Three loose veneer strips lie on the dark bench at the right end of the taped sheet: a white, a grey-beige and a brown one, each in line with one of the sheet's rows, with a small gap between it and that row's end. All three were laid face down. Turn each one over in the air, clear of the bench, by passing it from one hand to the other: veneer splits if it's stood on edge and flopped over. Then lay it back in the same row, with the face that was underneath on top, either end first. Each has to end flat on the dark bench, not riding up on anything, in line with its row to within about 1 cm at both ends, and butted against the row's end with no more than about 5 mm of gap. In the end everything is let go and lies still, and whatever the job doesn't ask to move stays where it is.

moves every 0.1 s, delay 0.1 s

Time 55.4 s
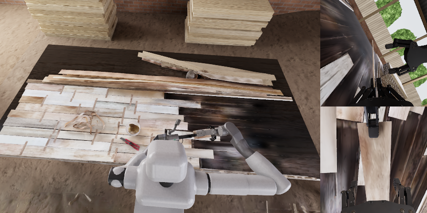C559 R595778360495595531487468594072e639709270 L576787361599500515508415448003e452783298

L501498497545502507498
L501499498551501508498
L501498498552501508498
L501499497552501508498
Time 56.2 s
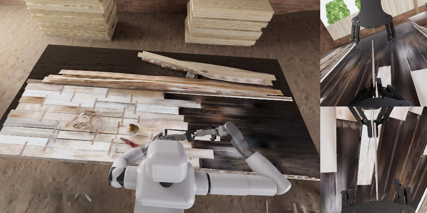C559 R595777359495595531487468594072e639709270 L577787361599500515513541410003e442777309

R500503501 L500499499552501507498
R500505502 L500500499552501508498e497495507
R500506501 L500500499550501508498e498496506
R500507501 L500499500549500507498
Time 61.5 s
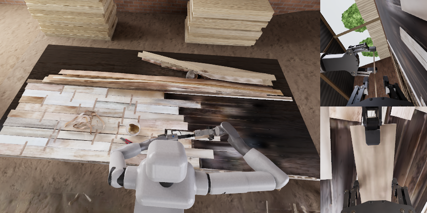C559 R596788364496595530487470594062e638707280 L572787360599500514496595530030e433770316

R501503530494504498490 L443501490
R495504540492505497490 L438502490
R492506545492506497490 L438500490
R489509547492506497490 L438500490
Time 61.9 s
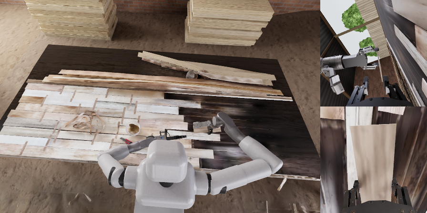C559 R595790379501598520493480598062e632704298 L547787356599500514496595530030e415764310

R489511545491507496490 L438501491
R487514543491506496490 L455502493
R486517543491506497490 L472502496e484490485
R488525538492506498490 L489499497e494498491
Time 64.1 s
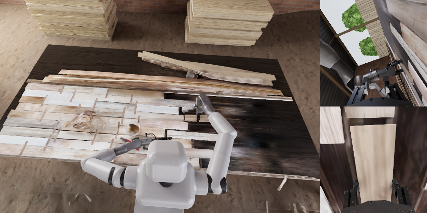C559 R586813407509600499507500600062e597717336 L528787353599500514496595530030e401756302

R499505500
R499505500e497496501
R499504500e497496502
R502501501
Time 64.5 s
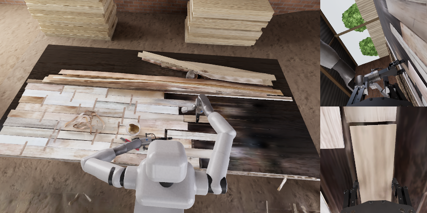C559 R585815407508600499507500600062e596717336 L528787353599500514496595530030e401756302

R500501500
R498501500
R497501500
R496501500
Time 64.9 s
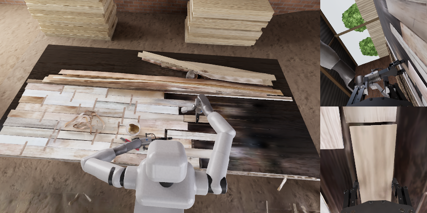C559 R585815407509600499507500600062e595717337 L528787353599500514496595530030e401756302

R497501500
R498500500
Re499495501
R499500500501500500514e499495501
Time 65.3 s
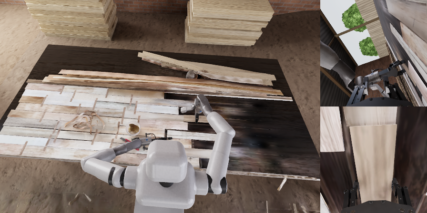C559 R584816407509600499507500600062e594716337 L528787353599500514496595530030e401756302

R500500501501499500512
R500500500500500500509
R502500500
hold
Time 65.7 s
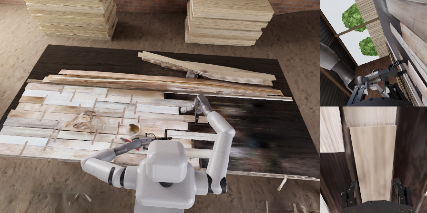C559 R584815407509600500507500600072e594716337 L528787353599500514496595530030e401756302

hold
hold
hold
hold
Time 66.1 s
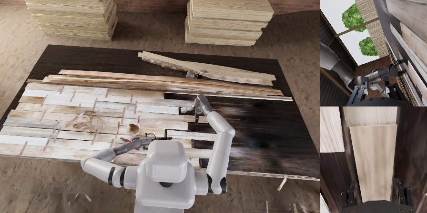C559 R584816407509600500507500600072e595715337 L528787353599500514496595530030e401756302

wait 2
R500495499
R499490497
R498482485500500501500
R496478474
R494481462500500503500
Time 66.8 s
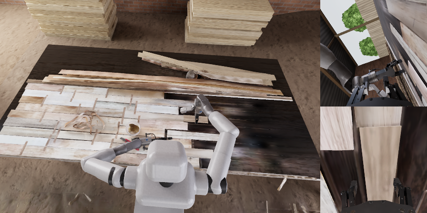C559 R583810402508600500507500600072e601710333 L528787353599500514496595530030e401756302

R490486453500500504500
R489493447500500504500
R487498447501500504500
R490506453500500504500
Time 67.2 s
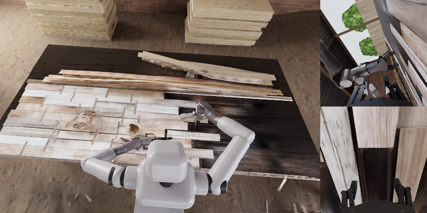C559 R578807382503600501508499600072e615704324 L528787353599500514496595530030e401756302

R491510460499500504500
R495512474
R497512486e507511494
R499507495e503509497
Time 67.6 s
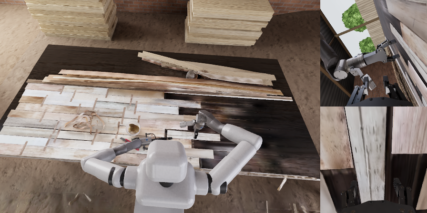C559 R576811371500600501507499600072e621705318 L528787353599500514496595530030e401756302

R500504496
R501501499
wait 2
R501502499
R501504498
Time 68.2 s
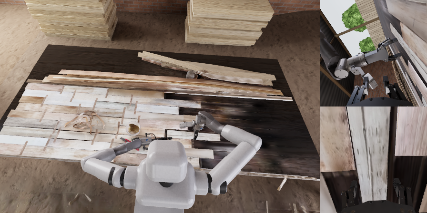C559 R575812370500600500507500600072e621707318 L528787353599500514496595530030e401756302

R501505499
R501504499
R501504500
R501504500
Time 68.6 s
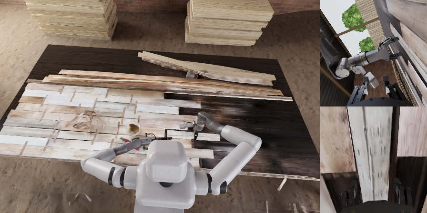C559 R576813370500600500508500600072e621708318 L528787353599500514496595530030e401756302

R500505500
R500505500
R500503500
R500503500
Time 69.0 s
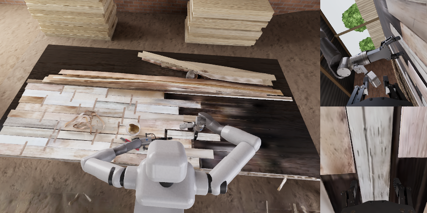C559 R576815370500600500508500600072e621708318 L528787353599500514496595530030e401756302

R499504500
R499505500
R499503500
R500502500
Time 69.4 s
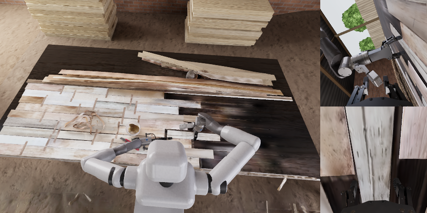C559 R576816370500600500508500600072e621709318 L528787353599500514496595530030e401756302

R499502500
R499502500501499500477
R499501500501499500477
R500501498499500500485
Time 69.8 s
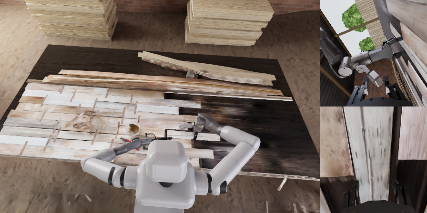C559 R576816370500600501507499600059e621709318 L528787353599500514496595530030e401756302

R500501498499500500490
R500501498499500500490
R500501498500500500490
hold
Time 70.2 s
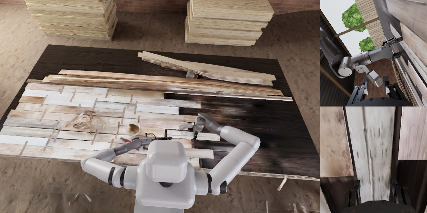C559 R576816370500600501507499600059e621709318 L528787353599500514496595530030e401756302

hold
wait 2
R502496499
R503491499
R515482501
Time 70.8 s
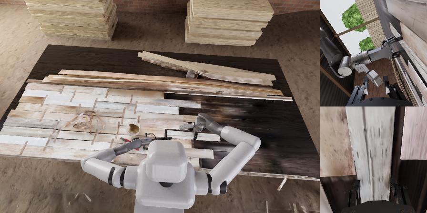C559 R576816369500600499507501600059e623708316 L528787353599500514496595530030e401756302

R526476503
R539477504504499500490
R546481503507496500490
R551484501509496500490
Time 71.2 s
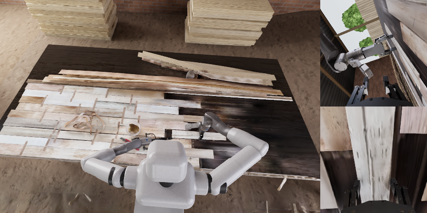C559 R590808368500600503503497600059e629705306 L528787353599500514496595530030e401756302

R551485501510496500490e524506450
R550485501510495501490e521510449 L512500502
R548486499510496502490 L524500504
R548480499510496501490 L541499506
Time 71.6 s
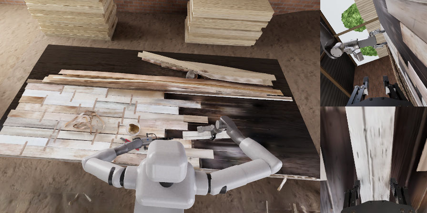C559 R611804367498599516495484599059e636707287 L532787354599500514496595530030e405759304

R546473501511496500490 L553500508
R531466502510496500490 L559498508
R516462503509497500490 L558498509
R504469506507497500490 L546499508
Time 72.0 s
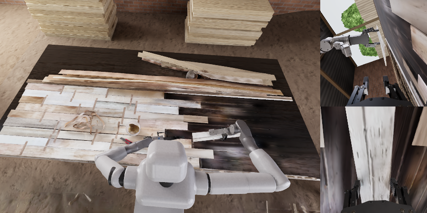C559 R623793365496596527488473595059e639709273 L555787357599500514496595530030e419767310

R499478505505498500490 L534499506
R499488504503499500490 L517501504
R501493504 L505500501e506504498
R502495504 Le501503496
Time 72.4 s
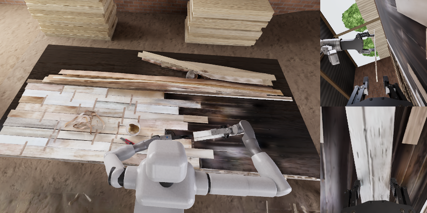C559 R623788365496595530486470594059e639709269 L564787358599500514496595530030e428770313

R502496504
R501496504
R501496504
R501497503
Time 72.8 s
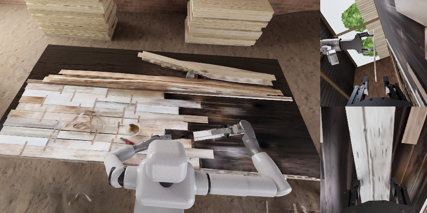C559 R623787366496595530486469594059e639709269 L564787358599500514496595530030e428771312

R501498502
hold
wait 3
L509500501
L518500502
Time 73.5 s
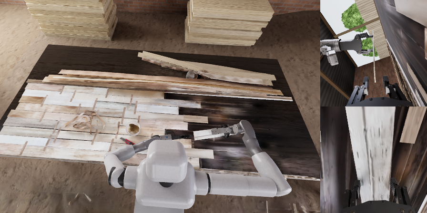C559 R623787366496595531486469594059e639709269 L565787359599500514496595530030e430772313

L526499503
L530500504
L523500503
L515500502
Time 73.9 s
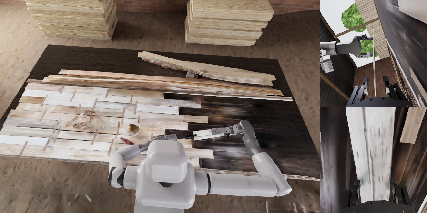C559 R623787366496595531486469594059e639709269 L575787360599500514496595530030e437773315

L506501501500500500470
L502500500500500500470
L500500500500500500483
hold
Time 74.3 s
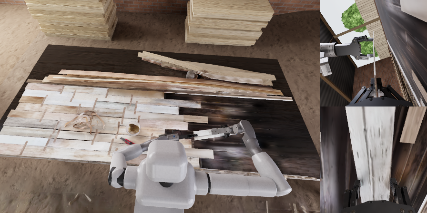C559 R623787366496595531486469594059e639709269 L577787360599500514496595530003e440773316

hold
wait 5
R500500500500500500514
R500500500500500500514
R500500500500500500510
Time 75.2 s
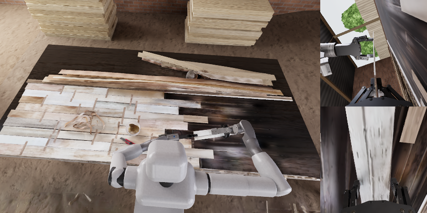C559 R623787366496595531486469594070e639709269 L577787360599500514496595530003e440773316

hold
hold
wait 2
R500490496
R501480493
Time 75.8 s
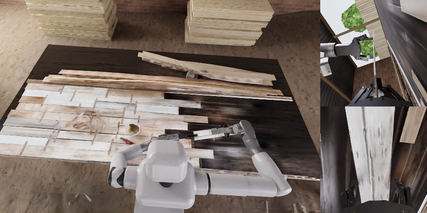C559 R623786366496595531486469594072e639710268 L577787360599500514496595530003e440773315

R501480495 L500500500493500499498
R500485497 L500500500485500498498
R499492498 L500500500473500496498
R499497499 L501499499464500494498
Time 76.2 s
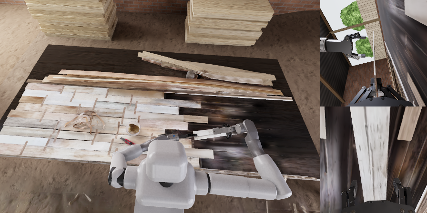C559 R624779364496595531487468594072e639711265 L576788360599500514499600507003e440775313

L501499499455500493498
L501498499449500492498
L501497499449500492498
L501498499449500492498
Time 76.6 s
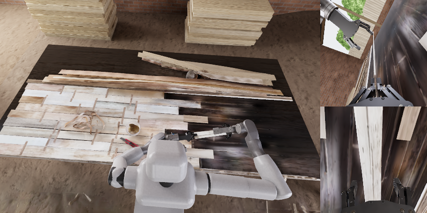C559 R624779364496595531486469594072e639711265 L577788360599501513508578438003e443778307

L500499500448499492498e514511477
L500499499448499492498e516511476
R501501500 L500498499448499491498
L500498500448500491498
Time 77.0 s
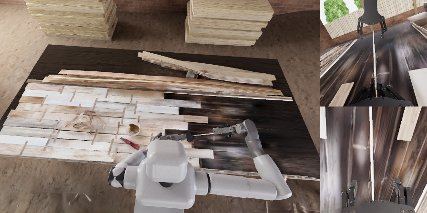C559 R624779364496595531486469594072e639711265 L577788360599501514514510401003e449782299

R503503501 L501498500448500491498
R505504502 L501498501448499492498
R506506502 L500499500449500492498
R507506502 L500498501450500492498
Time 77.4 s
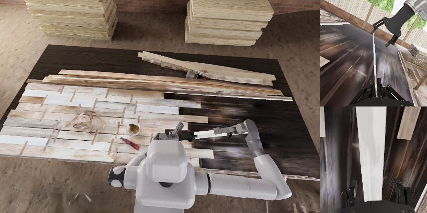C559 R625780365496595531486468594072e639710265 L577787360599501513510436424003e456784293

R506506502 L500500502459499494498e516501490
R505506502 L500499501467499495498e511500493
R503504501 L499501500478500497498
R503503500 L500499501486499497498
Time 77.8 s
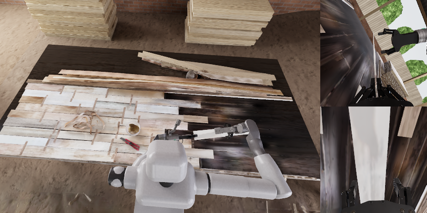C559 R627782366496595531486468594072e639710266 L577788360599501513506408461003e461784289

R501502500 L500500501494499498498
R500502500 Le495500504
R500502500 Le493500505
R500502500
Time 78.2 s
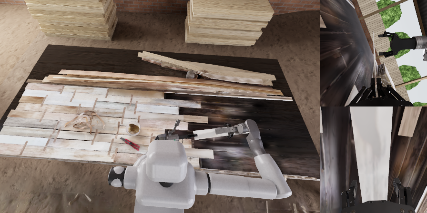C559 R628782366496595531486468594072e639710266 L577788360599500514504405469003e463784288

hold
hold
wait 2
R500503500
R500505499500501500500
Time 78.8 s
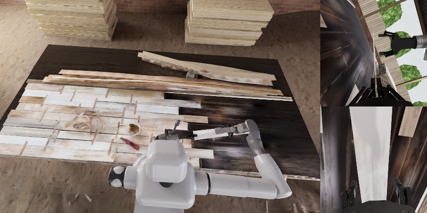C559 R628783366496595531486469594072e639710266 L577788360599500514504405469003e462784288

R500506498
R500506499
R501505499499501500500
R501503499
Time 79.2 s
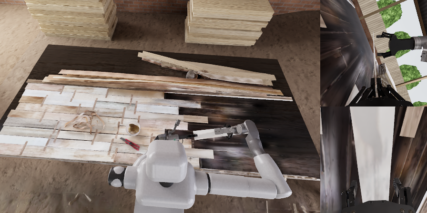C559 R628785365496595531487469594072e639710267 L577788360599500514504405469003e462784288

R500503500
R500504500
R500504500
R500504501
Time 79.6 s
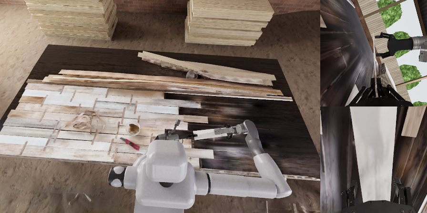C559 R628786365496595530488469594072e639710267 L577788360599500514504405469003e462784288

R500504501
R500504501
R500504501
R500503500
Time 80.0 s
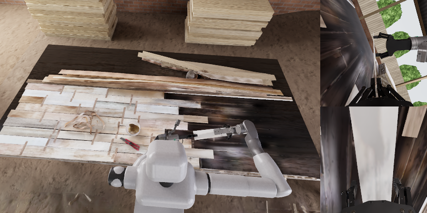C559 R628787366496595530488469594072e639710268 L577788360599500514504405469003e462784288

R500503500
R500503501
R500503501
R500502500500501500477
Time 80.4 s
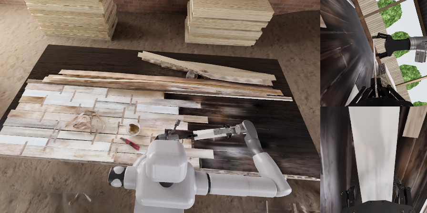C559 R628789366496595530488469594072e639710268 L577788360599500514504405469003e462784288

R500501500500501500477
R499500500500500500486
R499500500500500500490
R499500500500500500490
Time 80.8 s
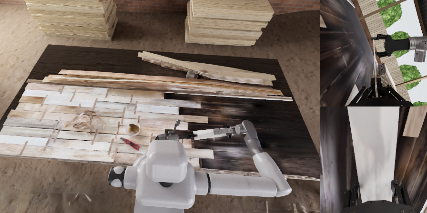C559 R628789366497595530488469594059e639710269 L577788360599500514504405469003e462784288

R499500500500500500490
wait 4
L500500500500500500528
L500500500500500500528
L500500500500500500521
L500500500500500500505
hold
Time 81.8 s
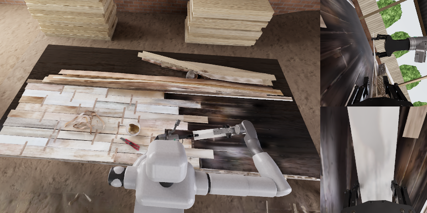C559 R627789366496595530488469594059e639710269 L577788360599500514504405469029e462784288

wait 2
R506502500 L488500498
R510504501 L475500496
R499515502496503500490 L455502494
R486524504493504499490 L443502492e452500487
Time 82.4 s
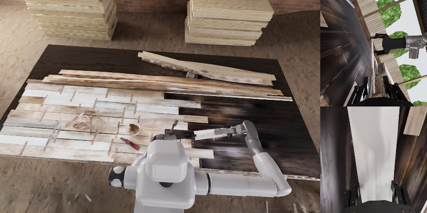C559 R629791367497596529491471595059e639709272 L567787358599499514503405469030e454785285

R467525504492504498490 L438503492e447497486
R457522502491505498490 L439504491
R449518502490504499490 L439502491
R449515502490504498490 L438502492
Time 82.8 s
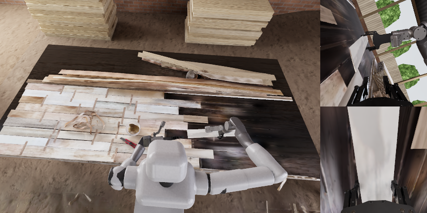C559 R614800369501599517498483599059e637707287 L543786355599499514503405469030e437783279

R449513501490504498490e485504545 L455503494
R449511502491504498490e482508544 L472503496
R448513502492504499490 L487501497
R448513502492504499490 L495502499e488495503
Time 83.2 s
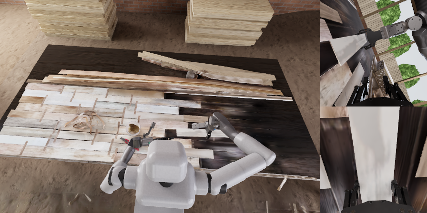C559 R593805370505600504505496600059e630708305 L529787354599500514504405469030e426780276

R455514502495502499490 Le489495505
R461515502 L500502499
R476514500
R488512500
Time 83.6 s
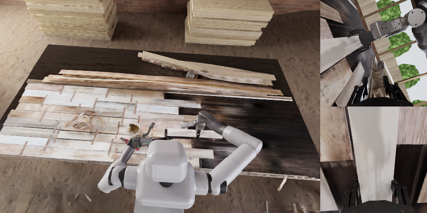C559 R578811371506600500507500600059e623711316 L529787354599499514504405469030e424779276

R496506500
R498502500
hold
hold
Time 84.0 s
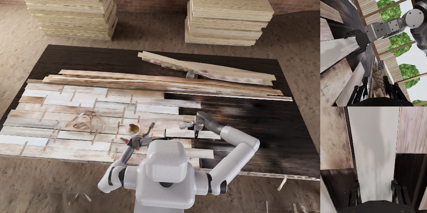C559 R577813371505600499507500600059e622712317 L529787354599500514504405469030e424779276

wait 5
R500502500
R500504500
R500504499
R500504499
R500503500
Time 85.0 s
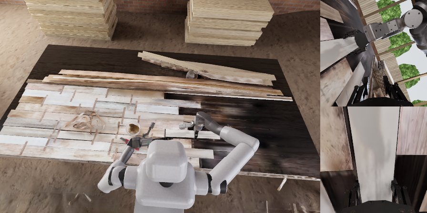C559 R577814371505600500507500600059e621713318 L529787354599500514504405469030e424779276

R499503500
R498504500
R498504500
R499503500
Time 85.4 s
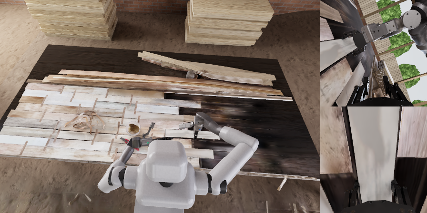C559 R577816371505600500507500600059e621714318 L529787354599500514504405469030e424779276

R498501500
R497500500
R497500500
R498500500
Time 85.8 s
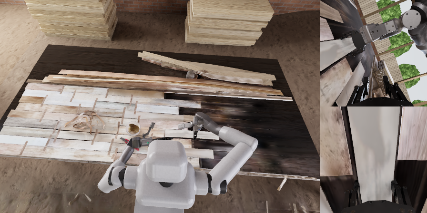C559 R576816371505600499507500600059e620714319 L529787354599500514504405469030e424779276

R497500500
R498500500
hold
R500500500500500501514
